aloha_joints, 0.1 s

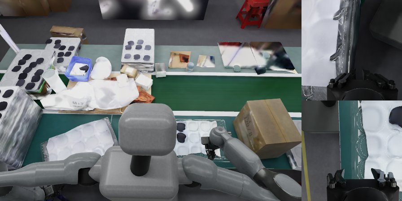R joints 11 -19 -68 132 -6 -26 -68, 206 -416 128, 0 -7 -100, 100 1 0, 70. L joints 29 24 95 -107 -10 -16 -23, 20 529 30, 42 -8 -91, -81 -48 -33, 18. Camera -187 -49 1340, 55 1 -83, 2 -100 0
[0.507, 0.421, 1.665, -1.866, -0.175, -0.279, -0.406, 0.20, 0.191, -0.333, -1.182, 2.298, -0.110, -0.457, -1.191, 0.78]

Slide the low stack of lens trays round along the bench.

[0.520, 0.433, 1.592, -1.823, -0.160, -0.299, -0.367, 0.23, 0.191, -0.333, -1.182, 2.298, -0.110, -0.457, -1.191, 0.79]
